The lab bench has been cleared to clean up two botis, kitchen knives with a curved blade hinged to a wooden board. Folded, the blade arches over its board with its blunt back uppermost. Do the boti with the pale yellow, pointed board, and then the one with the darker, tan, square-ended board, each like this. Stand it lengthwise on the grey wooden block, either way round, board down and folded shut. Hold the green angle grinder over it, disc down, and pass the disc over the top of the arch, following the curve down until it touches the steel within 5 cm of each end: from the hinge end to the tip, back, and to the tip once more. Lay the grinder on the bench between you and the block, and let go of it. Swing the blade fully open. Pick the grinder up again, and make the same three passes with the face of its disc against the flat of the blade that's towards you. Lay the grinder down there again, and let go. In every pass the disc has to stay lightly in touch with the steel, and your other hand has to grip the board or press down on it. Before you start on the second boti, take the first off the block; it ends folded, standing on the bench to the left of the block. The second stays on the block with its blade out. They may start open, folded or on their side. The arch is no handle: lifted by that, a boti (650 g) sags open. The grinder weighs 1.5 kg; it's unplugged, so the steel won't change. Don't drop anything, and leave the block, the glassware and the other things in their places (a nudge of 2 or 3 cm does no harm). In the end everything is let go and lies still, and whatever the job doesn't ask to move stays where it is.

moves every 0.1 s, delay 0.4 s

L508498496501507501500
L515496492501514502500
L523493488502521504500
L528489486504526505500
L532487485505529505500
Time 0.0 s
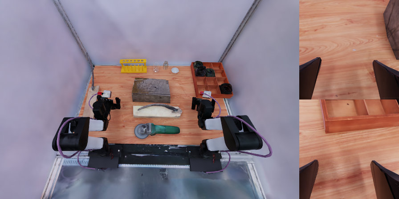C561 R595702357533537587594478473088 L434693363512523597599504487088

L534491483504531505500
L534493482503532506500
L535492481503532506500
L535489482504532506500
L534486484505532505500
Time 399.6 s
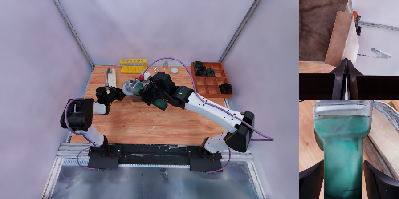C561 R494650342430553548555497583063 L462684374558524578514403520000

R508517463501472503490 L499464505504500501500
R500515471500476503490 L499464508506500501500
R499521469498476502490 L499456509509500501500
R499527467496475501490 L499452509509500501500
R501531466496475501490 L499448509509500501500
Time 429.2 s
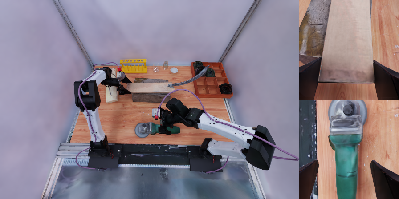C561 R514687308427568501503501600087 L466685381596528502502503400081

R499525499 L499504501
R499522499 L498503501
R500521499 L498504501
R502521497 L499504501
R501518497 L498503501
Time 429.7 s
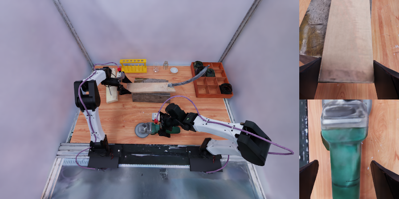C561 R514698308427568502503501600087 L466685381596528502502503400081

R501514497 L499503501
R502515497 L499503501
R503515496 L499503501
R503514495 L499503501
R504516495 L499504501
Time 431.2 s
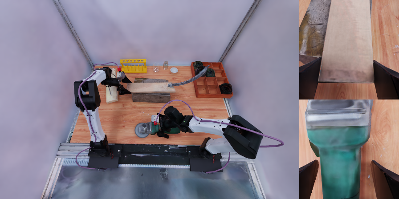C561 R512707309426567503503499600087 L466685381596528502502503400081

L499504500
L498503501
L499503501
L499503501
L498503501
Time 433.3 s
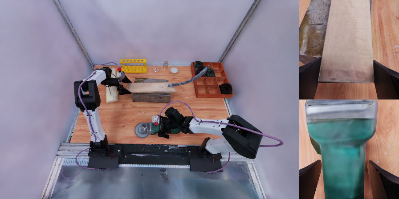C561 R514709308426568503504500600070 L466685381596528502502503400081

L498503501
L499503501
R490484503502499506490 L499503501
R481468507505498511490 L498503501
R473445511508497516490 L498503501
R466421514510496521490 L499503501
R466422514511495521490 L498504501
R461423518512495523490 L498503501
R455425523515495526490 L499503501
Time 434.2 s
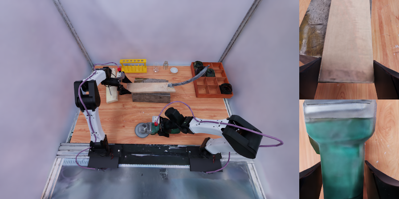C561 R514709308426568503504500600063 L466685381596528502502503400081

R452425526516495528490 L499503501
R451425526516495528490 L499503501
R451425526516495528490 L498503501
R451426526516495528490 L499503501
R451428527517495528490 L498503501
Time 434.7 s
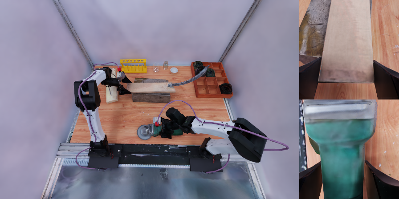C561 R518708305431572500505505600063 L466685381596528502502503400081

R454435524515495527490 L499503501
R457423521515495527490 L499503501
R466438517513496522490 L498503501
R471428516513497521490 L498503501
R483427512510499513490 L499503501
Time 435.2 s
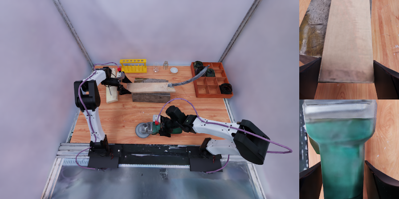C561 R514701307426568502504502600063 L466685381596528502502503400081

R493425508506501506490 L499503501
R501440506503503500490 L498504501
R505459506502504497490 L499503501
R506481506501505495490 L499503501
R508501506499505492490 L499503501
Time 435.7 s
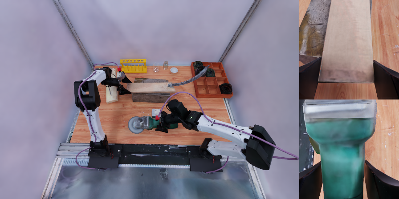C561 R507681309417555502499496600063 L466685381596528502502503400081

R507508508500505492490 L499503501
R504506511502505494490 L499503501
R499501516505506496490 L498503501
R496498519507506497490 L498504501
R494496521507505499490 L499504501
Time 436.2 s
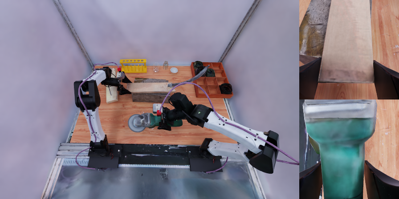C561 R511669306420560499499500600063 L466685381596528502502503400081

R492496521507505500490 L498503501
R491497521507504501490 L499503501
R491498521507504501490 L499503501
R490498521507504501490 L499503501
R490498522508504501490 L499503501
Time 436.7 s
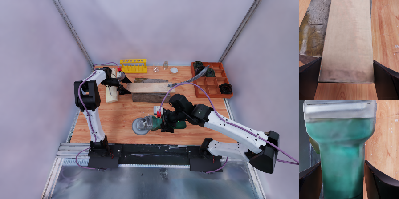C561 R514671304425566497500505600063 L466685381596528502502503400081

R490497521508504502490 L499503501
R491497518507503503490 L498503501
R492494513506502504490 L498503501
R492493509505501504490 L498503501
R493494506504500504490 L499503501
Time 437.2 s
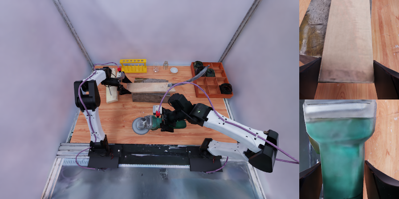C561 R514672305427568498502504600063 L466685381596528502502503400081

R494495505503500503490 L499503501
R495495505503500503490 L499503501
R494495504502500503490 L498503501
R502489509509500502490 L498503501
R509483515516501501490 L499503501
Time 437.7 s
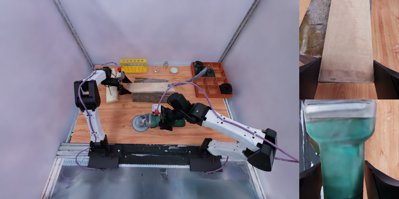C561 R514672308427568503504501600063 L466685381596528502502503400081

R517476521523502499490 L499503501
R524469524528503498490 L499503501
R529464525531504498490 L498503501
R532463527533505498490 L498503501
R533466529534506496490 L499503501
R535468532534507495490 L499503501
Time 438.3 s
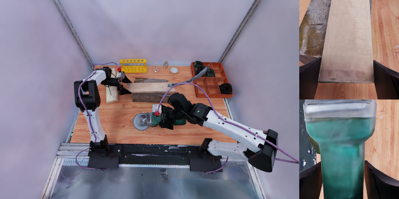C561 R516671311428569509504491599063 L466685381596528502502503400081

R535471534534508494490 L498503501
R536472536535509494490 L498503501
R537473538536510494490 L499503501
R538475539536510494490 L499503501
R538480540536510493490 L499503501
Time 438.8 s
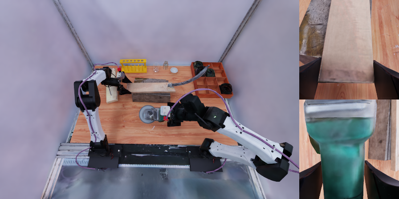C561 R525661317430564532504459591063 L466685381596528502502503400081

R537482542537511493490 L498503501
R535479543539511494490 L499503501
R534474544541511495490 L499503501
R533468544543510496490 L499503501
R533462544544510496490 L498503501
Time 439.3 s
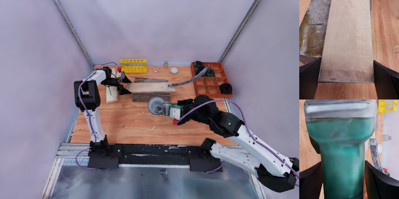C561 R540654325437555555502430571063 L466685381596528502502503400081

R533460542545509496490 L498503501
R531458539546507496490 L499503501
R530458536547505495490 L499503501
R530457533547504493490 L499503501
R529455531548503492490 L498503501
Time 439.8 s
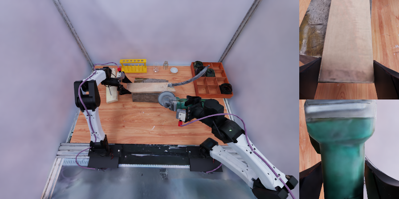C561 R552655334446543572497413550063 L466685381596528502502503400081

R526453527548502492490 L498503501
R518449521544501493490 L498503501
R511451518540500494490 L499503501
R507454515536499495490 L499503501
R507458512534500496490 L499503501
